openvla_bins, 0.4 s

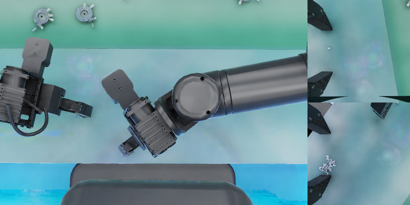R -13 77 853, -6 19 98, 81 -57 16, 98. L -212 16 863, 9 17 98, 98 18 -12, 99. Camera 850, 0 -15 -99

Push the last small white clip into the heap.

127 128 129 129 128 128 231 128 128 128 128 128 128 232
